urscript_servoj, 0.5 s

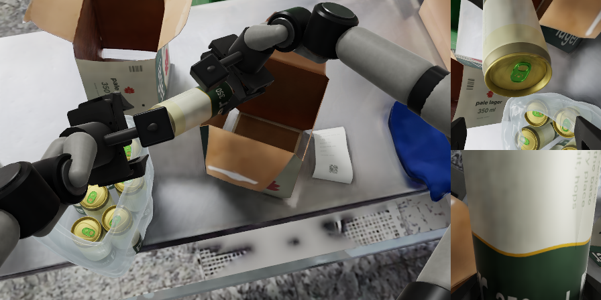R joints -79 43 -69 -85 26 -7 -71, 476 -50 307, -11 53 -84, 87 46 18, 56. L joints -124 66 -107 -118 53 12 -29, 387 88 395, 47 -48 -74, -87 -10 -49, 69. Camera -8 40 1100, 43 -10 -90, -22 -98 0
servoj([-1.3754, 0.7549, -1.2051, -1.4764, 0.4621, -0.1177, -1.2424]) # right
rq_move(97) # right
servoj([-2.1676, 1.1505, -1.8713, -2.0586, 0.9287, 0.2101, -0.4993]) # left
rq_move(59) # left

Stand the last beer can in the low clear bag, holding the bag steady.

servoj([-1.3802, 0.7514, -1.1950, -1.4717, 0.4753, -0.1187, -1.2499]) # right
rq_move(135) # right
servoj([-2.1402, 1.1553, -1.8468, -2.0378, 0.8599, 0.0682, -0.5030]) # left
rq_move(41) # left
